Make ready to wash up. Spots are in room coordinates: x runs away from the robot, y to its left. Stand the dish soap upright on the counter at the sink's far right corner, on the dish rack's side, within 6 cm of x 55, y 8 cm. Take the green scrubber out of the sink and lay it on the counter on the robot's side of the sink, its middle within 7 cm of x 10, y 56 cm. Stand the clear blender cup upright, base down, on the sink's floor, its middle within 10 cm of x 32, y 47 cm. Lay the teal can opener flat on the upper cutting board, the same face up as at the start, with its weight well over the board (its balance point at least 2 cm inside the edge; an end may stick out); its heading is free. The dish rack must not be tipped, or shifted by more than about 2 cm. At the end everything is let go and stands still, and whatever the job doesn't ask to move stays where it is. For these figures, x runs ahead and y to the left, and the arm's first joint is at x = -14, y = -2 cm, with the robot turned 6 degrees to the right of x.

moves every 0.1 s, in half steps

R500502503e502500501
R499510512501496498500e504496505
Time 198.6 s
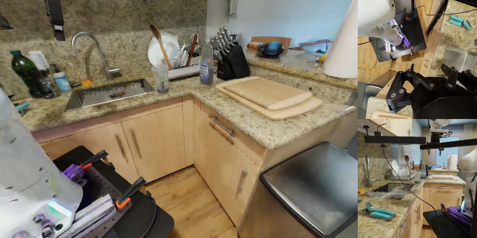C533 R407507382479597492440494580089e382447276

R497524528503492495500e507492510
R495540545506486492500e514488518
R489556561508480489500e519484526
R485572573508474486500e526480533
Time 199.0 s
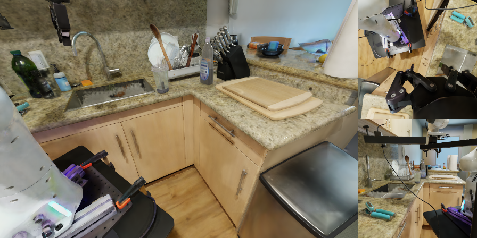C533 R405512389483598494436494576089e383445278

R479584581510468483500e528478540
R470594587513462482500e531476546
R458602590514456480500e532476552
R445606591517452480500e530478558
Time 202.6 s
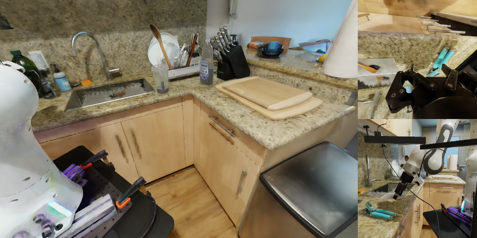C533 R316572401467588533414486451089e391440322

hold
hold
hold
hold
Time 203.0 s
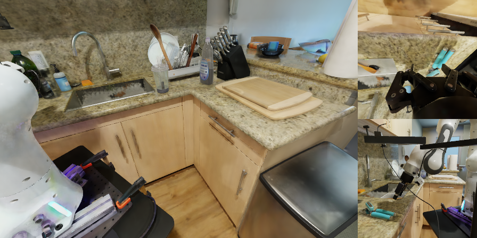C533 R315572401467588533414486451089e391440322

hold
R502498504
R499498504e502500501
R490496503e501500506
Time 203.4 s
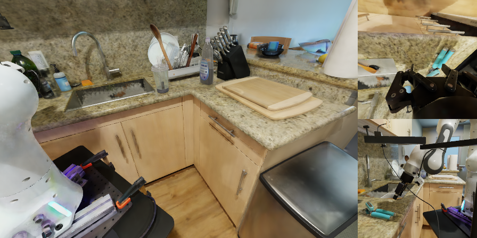C533 R315572401467588533414486451089e391440322

R477494505499498502500e502502511
R459490505499496504500e502504521
R447488506497496505500e502506531
R437488506495496507500e502508538
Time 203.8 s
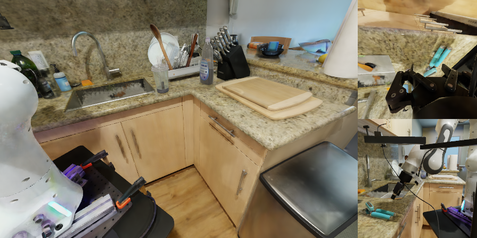C533 R311570401464587533416485448089e391440323

R431492507494496505500e500512544
R431494507492496504500e498514550
R433500508493496503500e496516554
R437504512494498501500e495518555
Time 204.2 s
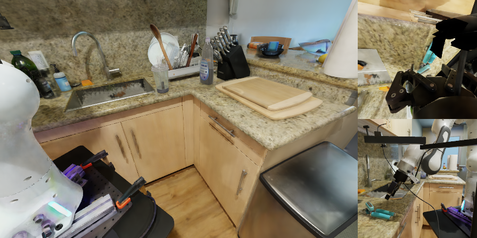C533 R301568402460586531419482445089e391442329

R444508517497498498500e491520557
R452514522e491522557
R460520528500502493500e487524557
R470524532503502492500e486526554
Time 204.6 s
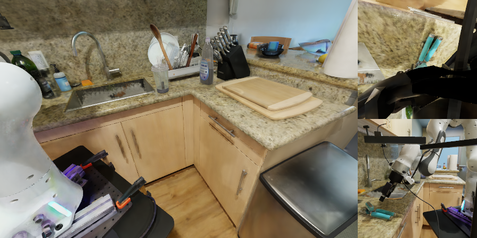C533 R294569404459586530420482443089e390444336

R477528535504504491500e483526552
R484530540506504492500e482526546
R488530541509504491500e481524540
R492528539509504491500e482524536
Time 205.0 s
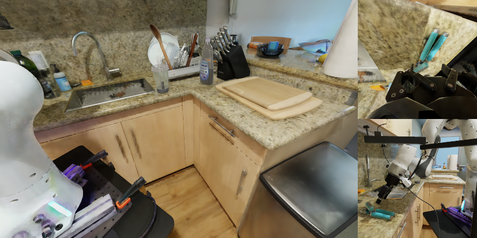C533 R292572408461586532420486441089e389447342

R496526537509506491500e484520530
R498522533507506493500e484516523
R499516526506506495500e487512515
R500512520505506496500e489508509
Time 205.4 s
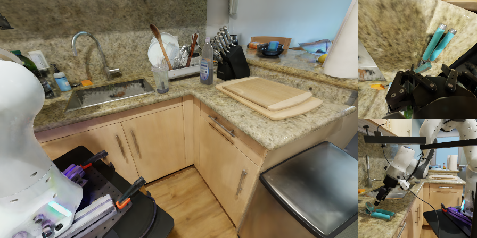C533 R291575411463586534420489441089e388450345

R501508516503506495500
R502506511503506495500
R503504510503504495500
R501504508503504495500
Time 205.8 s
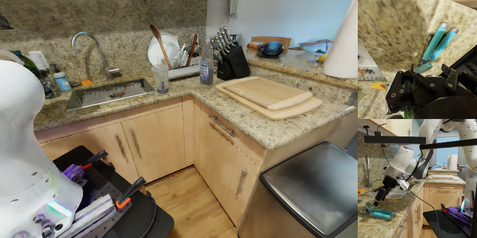C533 R291575412464586535419490442089e387450346

R503504507502504497500
R503502507
R502502504
hold
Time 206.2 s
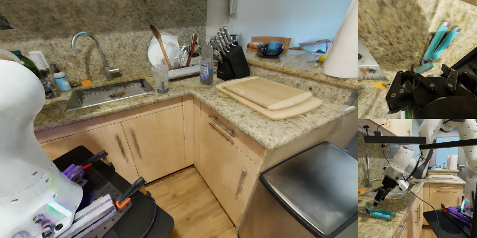C533 R292576413465586536418491443089e387450346

hold
hold
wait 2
R481512492
R469522485
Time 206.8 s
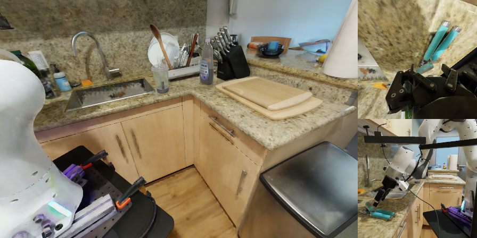C533 R291576412465586537418491443089e386451346

R464526484
R467532488500498500495
R475532494500498500495
R481530499500500500495
